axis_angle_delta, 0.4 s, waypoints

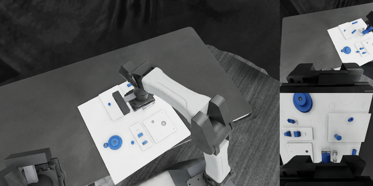R 394 -152 68, -1 10 -100, 99 11 0, 29. L 239 236 173, 55 -15 -82, -26 -97 0, 30. Camera 147 0 762, 38 -18 -91, -43 -90 0

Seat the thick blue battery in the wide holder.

right position: 0.1 0.3 -1.6; rotation: 0.98 0.19 -0.09 2.5; gripper: 1.6
left gripper: 3.2
